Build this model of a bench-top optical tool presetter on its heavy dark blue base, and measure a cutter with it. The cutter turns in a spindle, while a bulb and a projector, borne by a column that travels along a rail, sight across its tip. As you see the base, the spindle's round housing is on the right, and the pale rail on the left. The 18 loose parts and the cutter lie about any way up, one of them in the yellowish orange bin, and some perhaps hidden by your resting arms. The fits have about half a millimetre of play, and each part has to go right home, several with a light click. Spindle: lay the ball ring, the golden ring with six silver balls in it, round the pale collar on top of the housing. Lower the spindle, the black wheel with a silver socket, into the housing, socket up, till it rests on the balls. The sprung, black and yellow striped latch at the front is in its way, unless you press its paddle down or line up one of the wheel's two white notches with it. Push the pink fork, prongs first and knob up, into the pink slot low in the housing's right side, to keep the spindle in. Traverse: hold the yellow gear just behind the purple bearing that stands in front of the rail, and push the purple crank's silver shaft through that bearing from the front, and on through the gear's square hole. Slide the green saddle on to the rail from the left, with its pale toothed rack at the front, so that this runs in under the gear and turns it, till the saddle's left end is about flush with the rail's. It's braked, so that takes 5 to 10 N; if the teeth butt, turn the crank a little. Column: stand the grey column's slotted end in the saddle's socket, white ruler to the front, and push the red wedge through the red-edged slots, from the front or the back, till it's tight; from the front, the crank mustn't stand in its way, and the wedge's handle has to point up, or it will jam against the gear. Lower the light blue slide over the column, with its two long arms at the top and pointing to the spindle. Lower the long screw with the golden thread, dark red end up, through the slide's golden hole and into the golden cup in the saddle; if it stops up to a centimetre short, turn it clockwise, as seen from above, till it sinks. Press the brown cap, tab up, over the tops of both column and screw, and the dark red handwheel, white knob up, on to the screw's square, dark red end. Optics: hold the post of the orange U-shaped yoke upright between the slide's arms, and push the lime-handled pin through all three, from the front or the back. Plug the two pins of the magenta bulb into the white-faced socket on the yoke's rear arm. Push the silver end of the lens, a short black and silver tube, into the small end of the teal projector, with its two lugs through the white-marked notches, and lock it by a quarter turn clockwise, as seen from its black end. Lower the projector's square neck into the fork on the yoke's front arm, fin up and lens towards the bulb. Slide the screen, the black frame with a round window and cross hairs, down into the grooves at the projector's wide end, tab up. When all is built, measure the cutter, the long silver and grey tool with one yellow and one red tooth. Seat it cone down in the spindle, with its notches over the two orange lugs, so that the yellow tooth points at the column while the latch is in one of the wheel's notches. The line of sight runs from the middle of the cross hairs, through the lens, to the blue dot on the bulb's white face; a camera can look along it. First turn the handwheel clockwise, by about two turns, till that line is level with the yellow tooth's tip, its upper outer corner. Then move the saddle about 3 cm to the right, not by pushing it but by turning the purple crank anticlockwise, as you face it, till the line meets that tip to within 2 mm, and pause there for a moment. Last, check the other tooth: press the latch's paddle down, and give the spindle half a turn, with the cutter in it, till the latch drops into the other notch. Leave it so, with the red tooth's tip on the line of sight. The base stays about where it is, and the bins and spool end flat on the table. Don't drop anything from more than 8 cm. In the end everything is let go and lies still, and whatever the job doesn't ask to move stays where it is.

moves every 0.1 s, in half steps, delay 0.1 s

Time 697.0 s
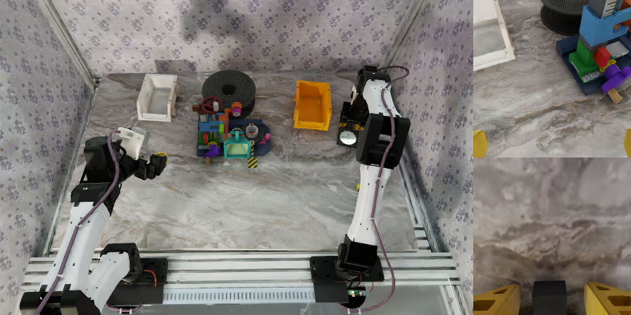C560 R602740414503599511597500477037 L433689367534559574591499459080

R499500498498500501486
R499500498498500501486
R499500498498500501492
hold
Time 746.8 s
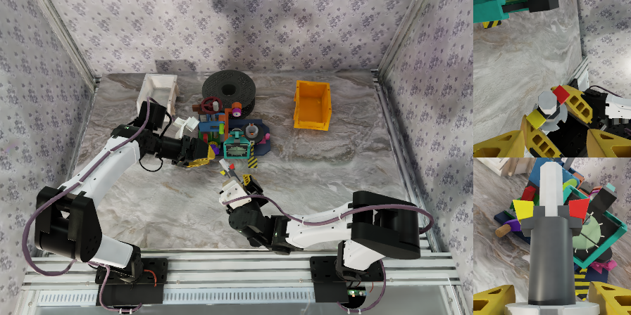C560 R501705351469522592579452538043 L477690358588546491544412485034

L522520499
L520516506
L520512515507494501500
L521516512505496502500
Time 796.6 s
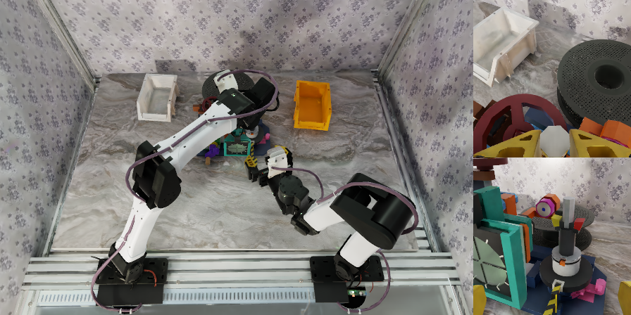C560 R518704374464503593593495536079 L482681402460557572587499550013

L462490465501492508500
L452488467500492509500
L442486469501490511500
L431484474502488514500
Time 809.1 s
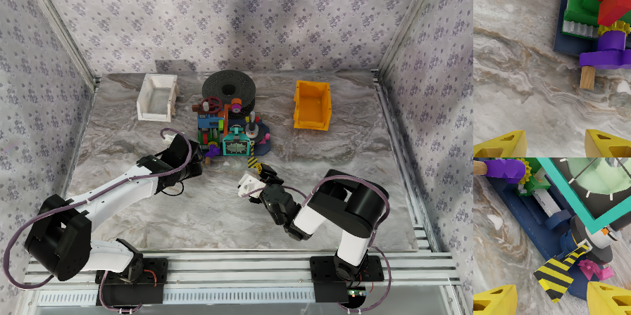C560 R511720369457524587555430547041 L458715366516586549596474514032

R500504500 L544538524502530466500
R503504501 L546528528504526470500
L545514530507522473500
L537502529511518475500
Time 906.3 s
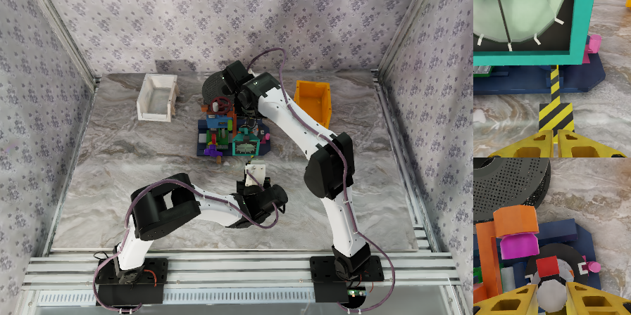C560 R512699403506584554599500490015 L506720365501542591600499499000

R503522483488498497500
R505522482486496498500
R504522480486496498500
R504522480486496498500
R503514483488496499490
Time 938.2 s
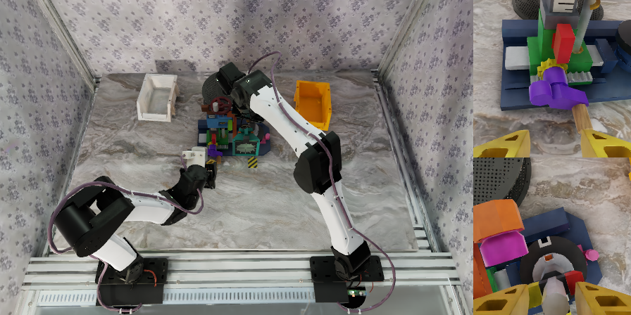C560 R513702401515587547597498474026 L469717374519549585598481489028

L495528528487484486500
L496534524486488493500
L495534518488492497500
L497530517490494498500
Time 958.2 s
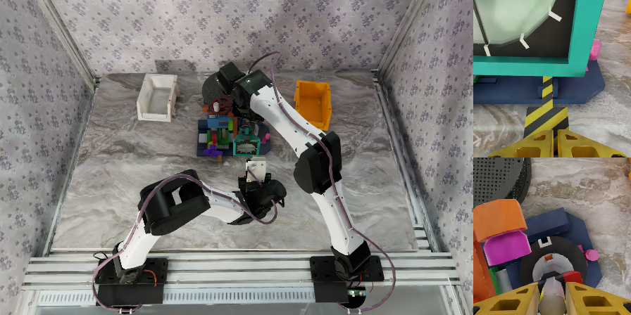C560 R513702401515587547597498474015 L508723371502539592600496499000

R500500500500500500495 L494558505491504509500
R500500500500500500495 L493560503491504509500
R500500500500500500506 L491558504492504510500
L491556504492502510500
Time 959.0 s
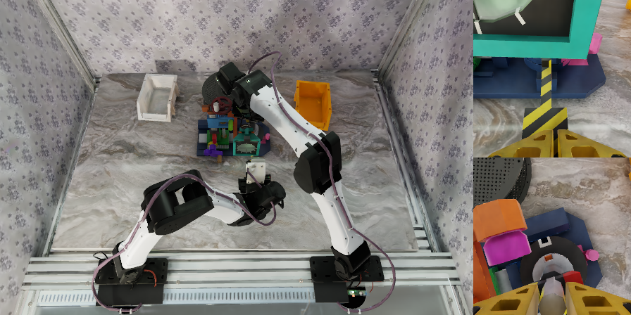C560 R513702401515587547597498474015 L508726370503539592600496499000

L491542504492502510500
L492526506494502507500
L493520503496500506500
L493520503496500506500
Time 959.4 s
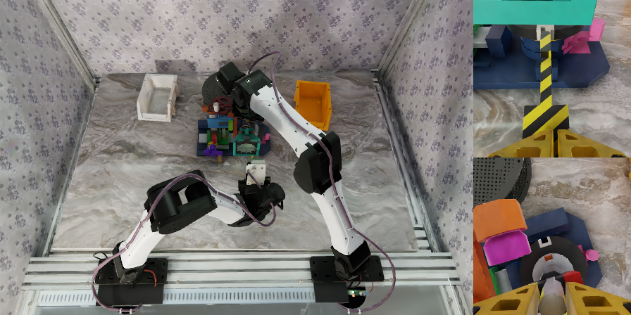C560 R513702401515587547597498474015 L508729370503541591600497498000

L493518503496500506500
L493518503496500506500
L493518503496500506500
L493518503496500506500
L493518503496500506500
L493518503496500506500
L493518503496500506500
L493518503496500506500
R498506496497498499500 L493518503496500506500
R496514495 L493518503496500506500
R497512497496494500500 L493518503496500506500
R499512498496492500500 L493518503496500506500
R500512500497478499500 L493518503496500506500
R497512497497464499500 L493518503496500506500
R495512498497454499500 L493518503496500506500
R494512501496450500500 L493518503496500506500
R494512501497448499500 L493518503496500506500
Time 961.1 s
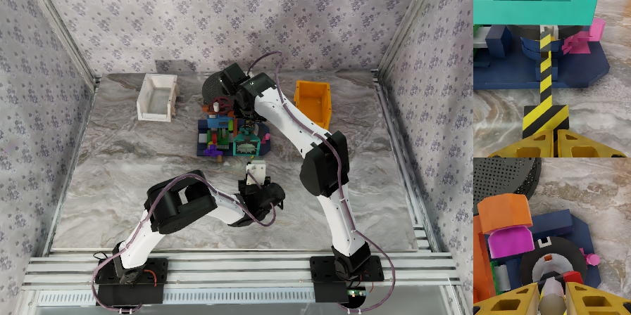C560 R513702402506587550600498492015 L508729370503541591600497498000

R493512499497446497500 L493518503496500506500
R492512497497444497500 L493518503496500506500
R495512498497444497500 L493518503496500506500
R494514496497444497500 L493518503496500506500
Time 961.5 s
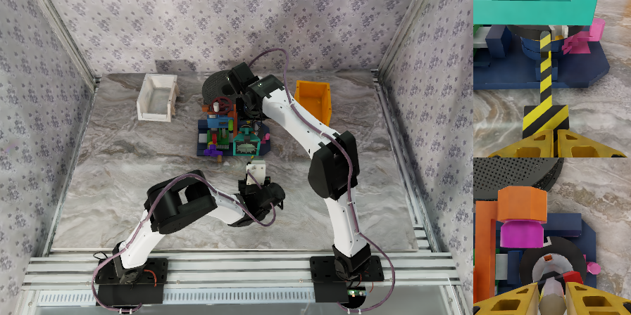C560 R513702403495587549599498515015 L508729370503541591600497498000

R496518495497442497500 L493518503496500506500
R495520494497442497500 L493518503496500506500
R497522493494442496500 L493518503496500506500
R497524493494444496500 L492506506496500506500
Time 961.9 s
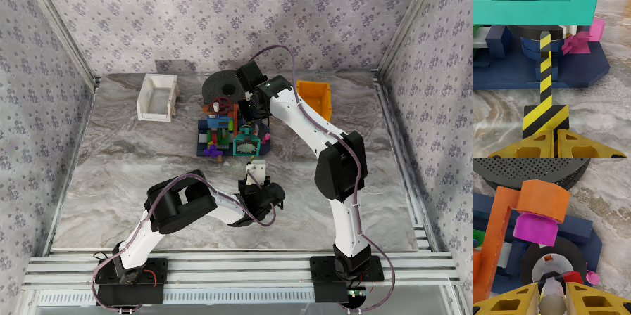C560 R513702403485587547594498535015 L508729370503541591600497498000

R499528492494444496500 L490494507498498505500
R499528489496444495500 L490482507498498505500
R499530489496444495500 L489470509498498505500
R499530489496444495500 L490458511500498504500
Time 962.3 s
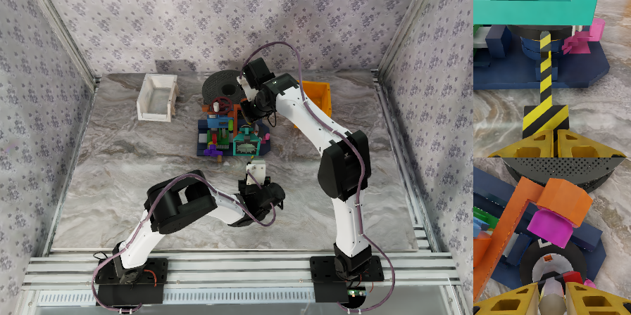C560 R512702404474587542583498555015 L508729370503541591600497498000

R502528490496444495500 L490446511502496504500
R502528490496444495500 L493444499
R503528492496444495500 L500444485
R503528492493458494500 L504444485
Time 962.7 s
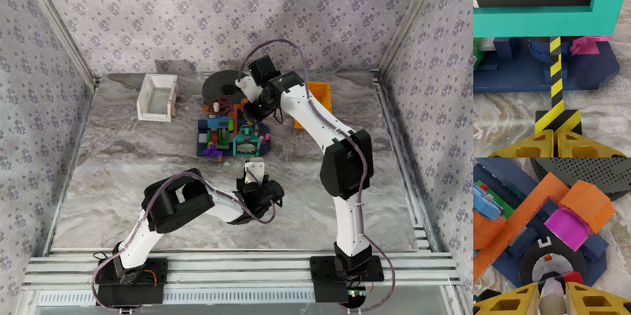C560 R512702405464587534566497575015 L506728371500543590600502499000

R504528494493460494500 L506442480506498495500
R506528493493462494500 L507440477507498492500
R506528493493464494500 L508438474507498492500
R506528493493466494500 L509438472509498491500
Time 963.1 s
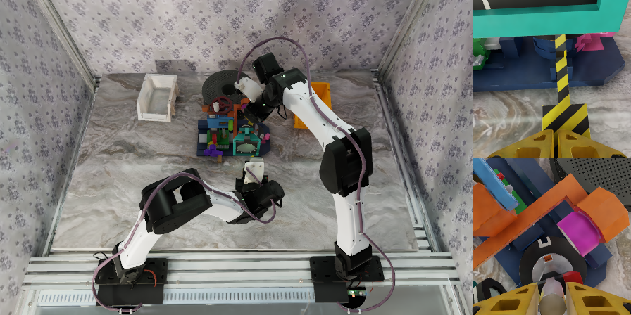C560 R511702405460587529554497584015 L505727370500544590600503499000

R506528495493466494500 L508440470509498491500
R508528494494464496500 L506442471509498491500
R508528494494470496500 L504440474509496491500
R508528494494464496500 L502438481510496489500
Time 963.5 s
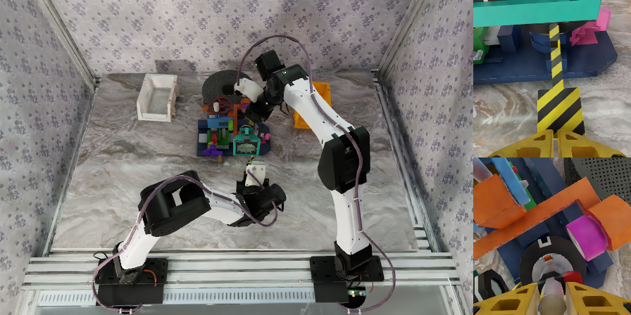C560 R511702405456587523542497591015 L506728367500546589600505497000

R506526495496458495500 L502436486512496488500
R507526497496458495500 L503436488512496488500
R508526494494464496500 L504436489512496488500
R508526494494468496500 L506436489512496488500
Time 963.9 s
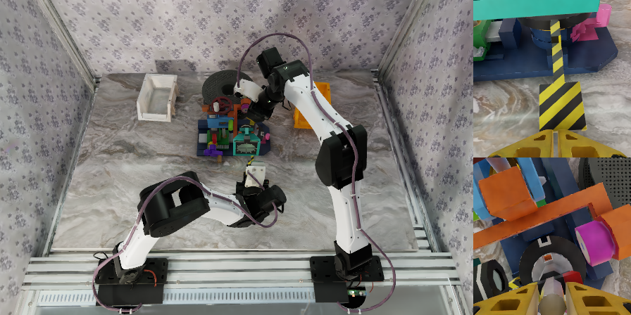C560 R510702406454587516529497596015 L506727366500546589600505498000

R510526493494470496500 L505442491512496488500
R509526496494476496500 L502458495509496491500
R509526496495484498500 L497482499505496498500
R507526497495490498500 L496498502
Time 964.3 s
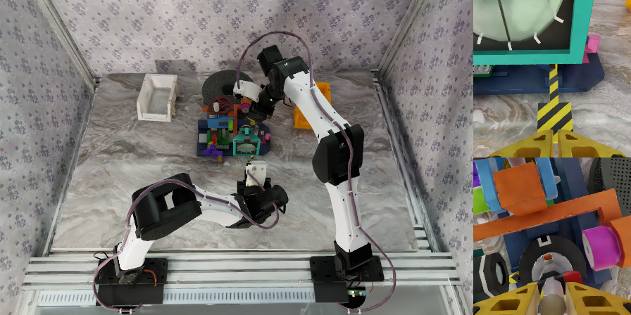C560 R510702406453588512520497598015 L506720365501541591600500499000

R508526499495492498500
R508526499495492498500
R508526499495492498500 L502504499
R508524499495494498500 L502504499
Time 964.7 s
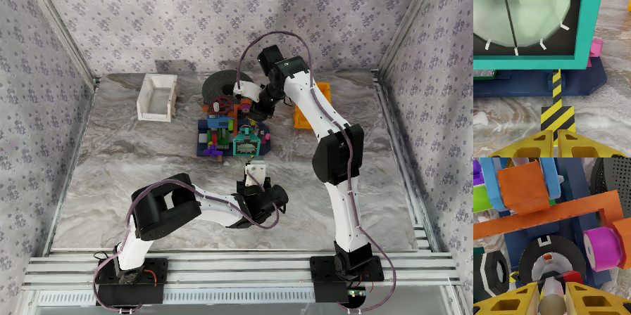C560 R510702406452587511517497598015 L506719365500540592600500500000

R506524499494498496500 L502504499
R506524499494500496500
R505524498495500494500 L502504499
R505522498495502494500
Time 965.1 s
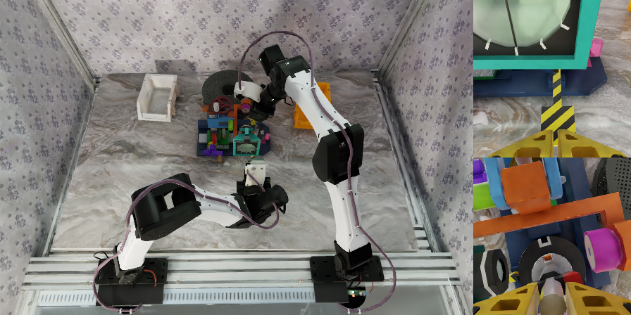C560 R510702406451587510515497599015 L506719365500540591600500500000

R505522498495502494500
R505522498495502494500
R505522498495502494500
R505522498495502494500
R505522498495502494500
R505522498495502494500
R505522498495502494500
R504516498497502497490 L489502494500504504490
R502508499499500498490 L476502487501510508500
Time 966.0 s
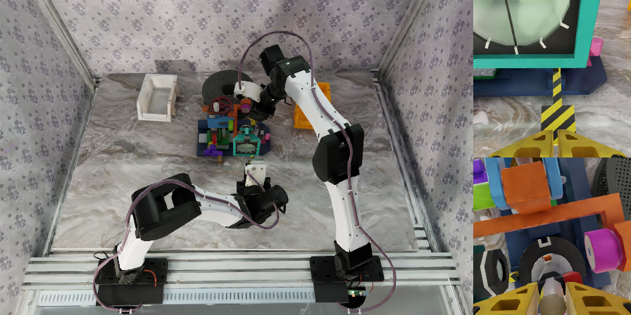C560 R510702406451587510515497599015 L506720365500541591600500500000

R502506499499500498514 L466502478504514514500
R500502500500500500513 L469488479508518512500
R500496500500500500510 L480468485510522508500
R495474498 L484462490512524508500
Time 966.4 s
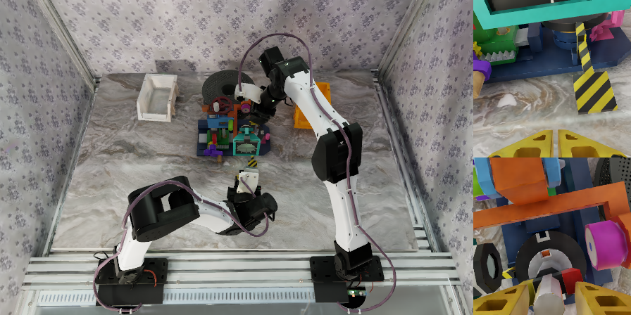C560 R511706406453588508515498599026 L497724361500541591599514494000

R492464497504510505500 L485462491511528510500
R492460497504520505500 L488466492513530514500
R491458500504528505500 L492466497514532516500
R493454499503532503500 L496464502514532516500
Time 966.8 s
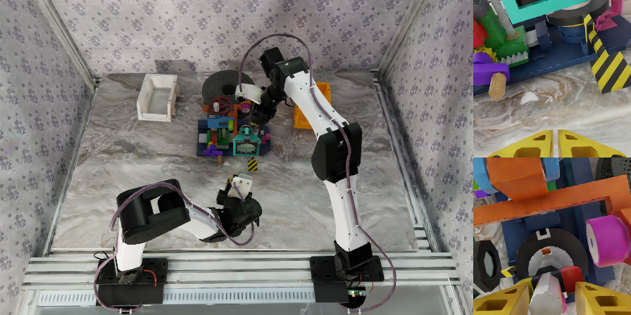C560 R512706406454588509518500598026 L492724358506539592595527483000

R494452501506544504500 L501462506515534518500
R494452501509552505500 L501458511516534517500
R489450501511558504500 L504460518517536519500
R483450506513562505500 L509460520517538519500
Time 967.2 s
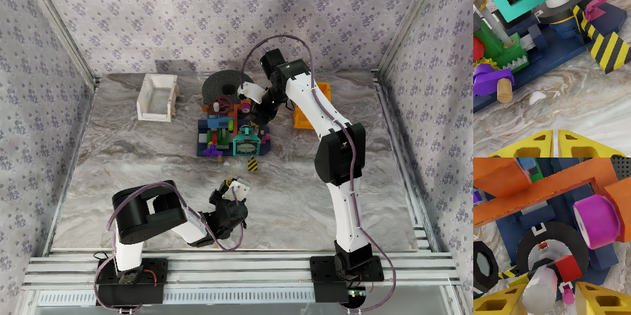C560 R515706405461591516540501591026 L489724358514537592584544469000

R479450507515564509500 L519458527518540520500
R474448510517564512500 L524458529519542522500
R469446510517562514500 L531458534520542524500
R467446510516562515500 L534462537519542522500
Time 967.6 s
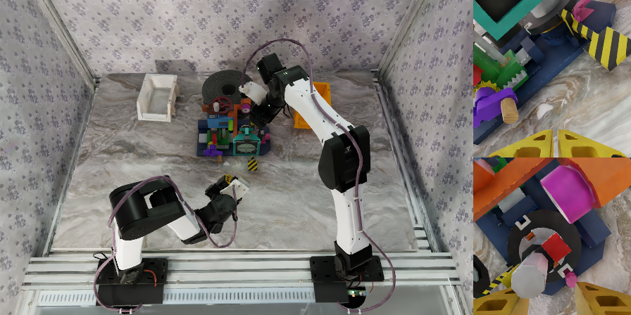C560 R517706404470592526562498579026 L489723362522537591572556460000

R467446509516546517500 L532464527516534515500
R464448508517540519500 L536466525515530509500
R462446504517536519500 L539464524513526505500
R459442501518534520500 L539462528513522500500
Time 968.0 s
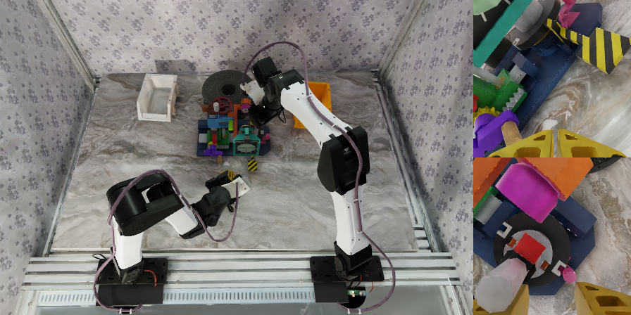C560 R519708404480592532577495564026 L491723365528538588560565453000

R454440501521528521500 L536462530513518499500
R453440499519520522500 L530468523512516497500
R452442502519530522500 L523474516509512496500
R451446503519540522500 L519478513508510494500
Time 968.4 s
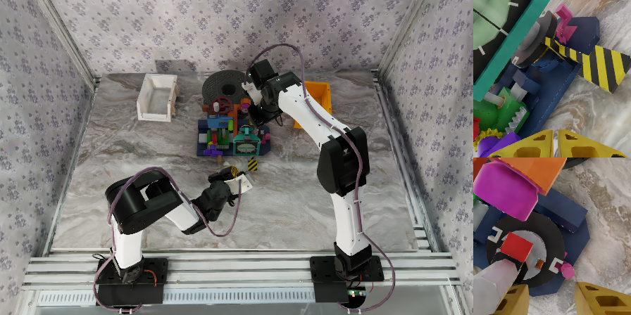C560 R520708404485592535584493554026 L494721368531536588556568452000

R451448503521550521500 L517478514507508492500
R452450505522556523500 L517478514507508492500
R448452506522558523500 L517476514507506492500
R445454510522560525500 L514478511507506492500
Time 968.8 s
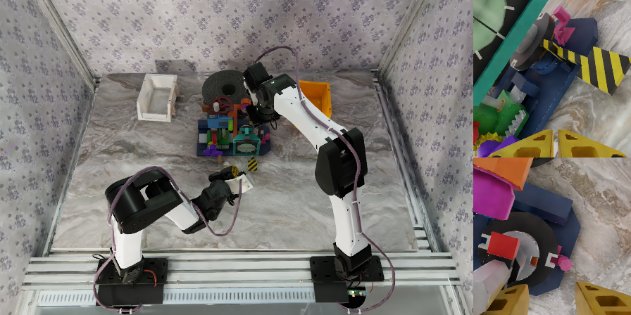C560 R522708401498592540594488533026 L494720368532536587555568452000

R444456512523560527500 L511480506506504493500
R443458515523562527500 L506488504504502494500
R441462520523562527500 L503494503
R440464523526562528500
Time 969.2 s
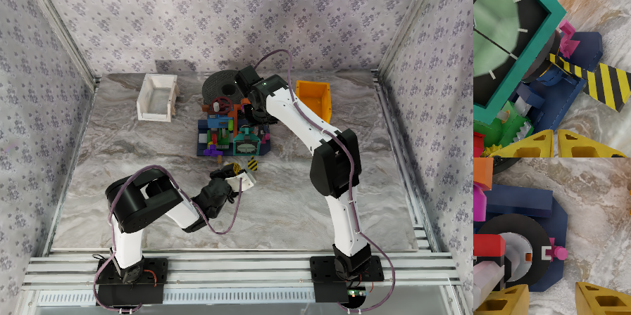C560 R522707398511591540599485507026 L496718369535533588556568452000

R439466526527548530500
R439466530529534531500
R436468533528522531500
R434468534529514531500
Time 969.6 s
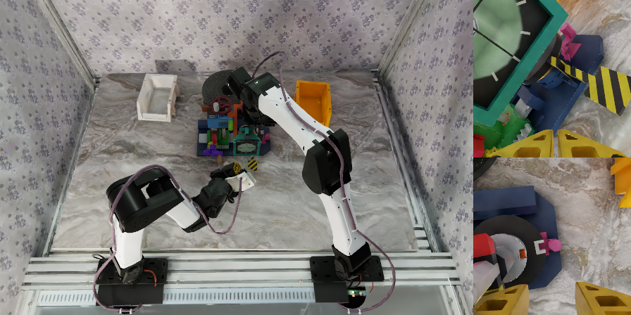C560 R522706396519590538598483491026 L496718369536532588556568452000

R435468536528510529500
R435468536528510529500
R435468536528508529500
R435468536528508529500
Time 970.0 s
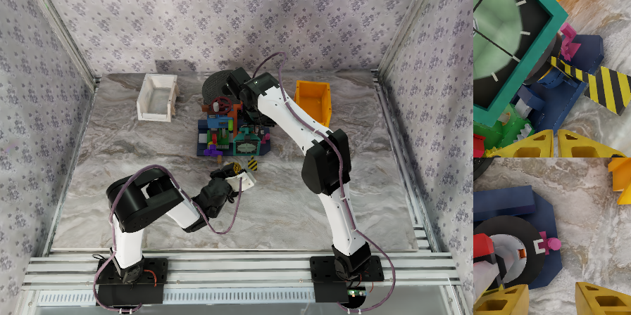C560 R522706396520590538598483489026 L496718369536532588556568452000

R436468538527506530500
R436468538527506530500
R436468538527504530500
R436468538527504530500
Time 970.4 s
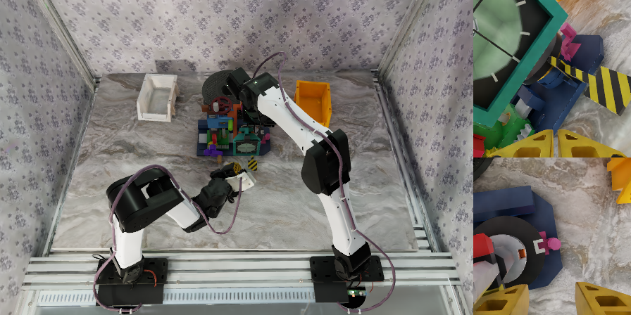C560 R522706396521590538598482489026 L496718369536532588556568452000

R436468538527504530500
R500500500500500500500 L500500500
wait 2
R495498502
R495498502
R482492508506496508500
R470486516511492515500
R470484516511492515500
R461480520515488519500
R455476523517488523500
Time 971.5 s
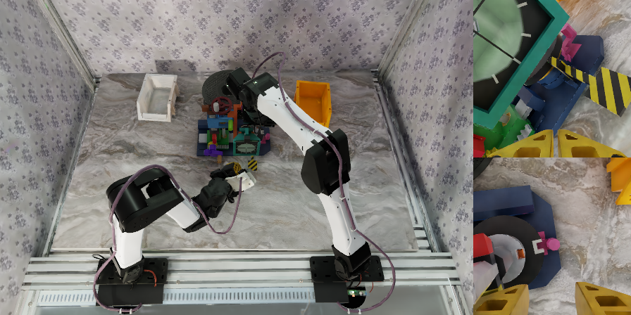C560 R522706396520590538598482491026 L496718369536532588556568452000

R451474527519488527500
R449472528519490527500
R445470529520488528500
R442466533521488532500
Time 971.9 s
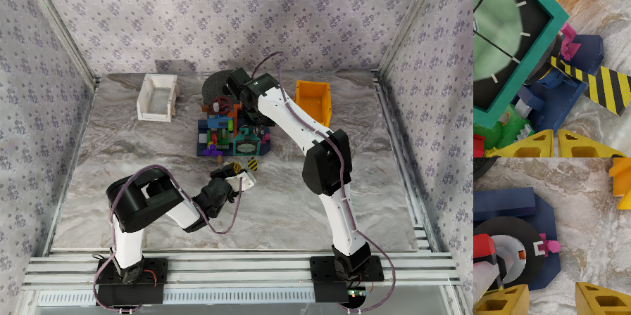C560 R522706397519590540598481494026 L496718369535533588556568452000

R437464535525486535500
R433462537526486537500
R433460537524474538500
R435460536521462537500
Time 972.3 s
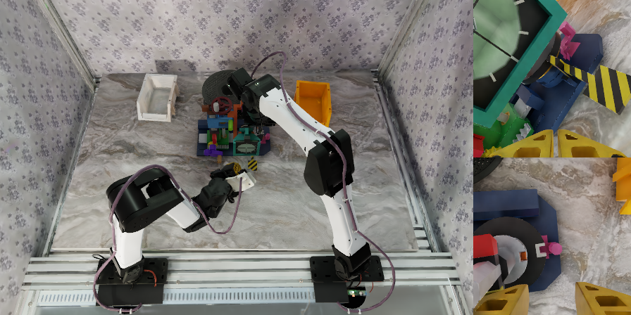C560 R522706398517590541598482499026 L496718369535533588556568452000

R434460534521466537500
R436458533522474534500
R439458530521484532500
R439458530521488532500
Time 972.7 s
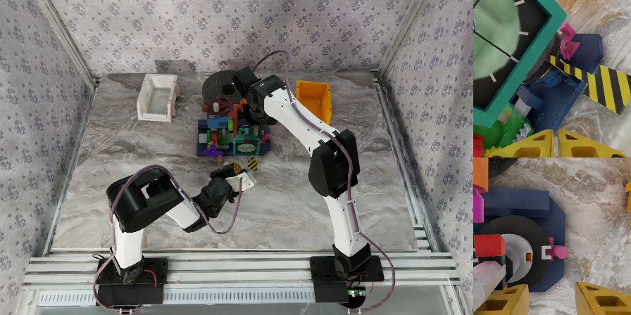C560 R521706399510590542598485510026 L496718369535533588556568452000

R441458529521490532500
R441458529521492532500
R441458529521492532500
R441458529521494532500
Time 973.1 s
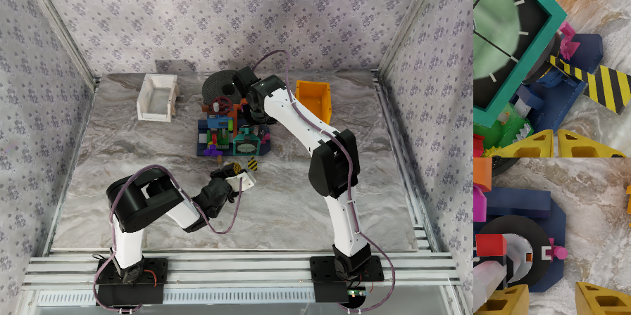C560 R521706399510590542598484511026 L496718369535533588556568452000

R441458529521494532500
R441458529521494532500
R441458529521494532500
R441458529521494532500
R441458529521494532500
R500500500500500500500
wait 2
R496498502
R496498502
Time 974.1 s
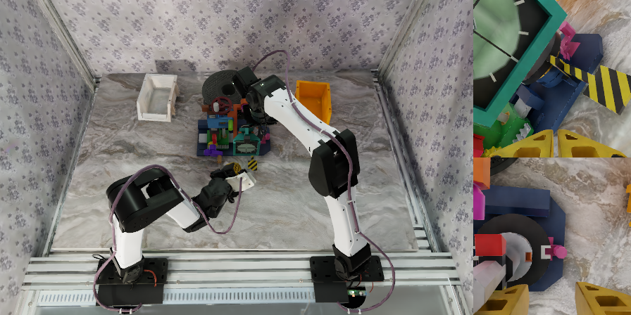C560 R522706399510591541598484511026 L496718369535533588556568452000

R500494500
R504492500
R510486498
R512480497
R511472495
R513464494
R510452493
R507442492
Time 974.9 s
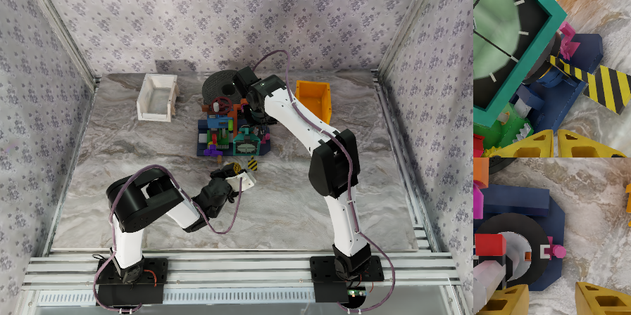C560 R522706399510591541598484511026 L496718369535533588556568452000

R504436494
R503442492
R499452489
R499458487
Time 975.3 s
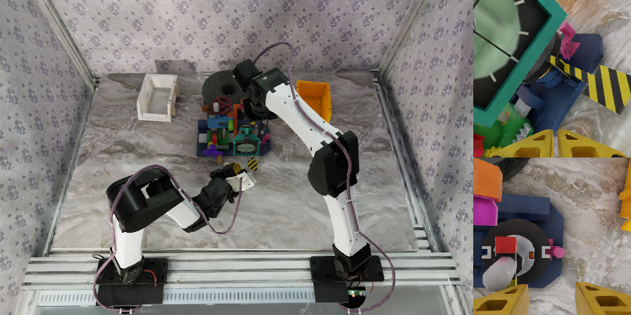C560 R521699400508590543598486511026 L496718369535533588556568452000

R493468485501508502500
R485472487503514507500
R478476486508520512505
R473476488510524513505
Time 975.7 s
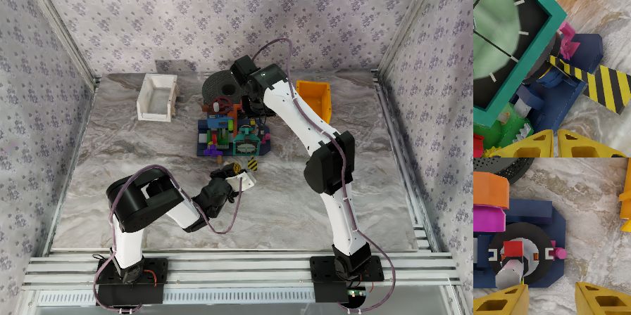C560 R519698400508590542599487508028 L496718369535533588556568452000

R472474491511528515500
R476474496513528514500
R483472497512524512500
R488470499513522509500
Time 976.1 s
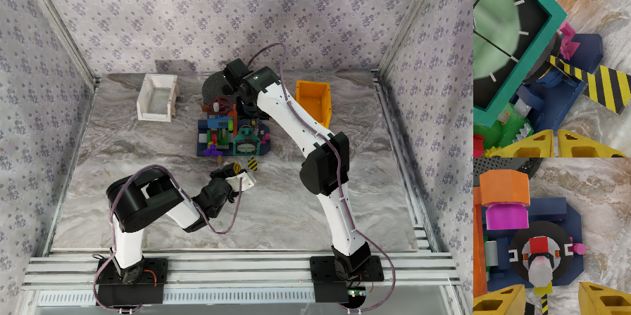C560 R514700398508590543600493497030 L496718369535533588556568452000

R487468501514522511500
R484468503516522510500
R487466501515518509500
R491468504514512507500
